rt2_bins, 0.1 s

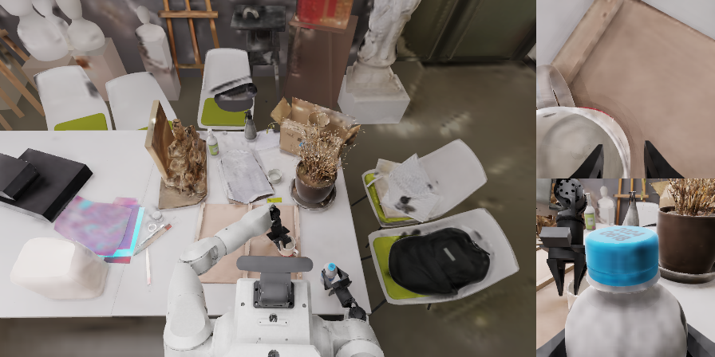R 351 -256 205, 90 44 -4, 44 -90 0, 60. L 500 -48 84, -52 -26 -82, -50 86 5, 27. Camera -91 14 1552, 57 1 -82, 3 -100 1

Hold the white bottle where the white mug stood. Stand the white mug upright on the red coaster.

0 132 139 128 128 128 132 200 129 128 131 128 129 128 177
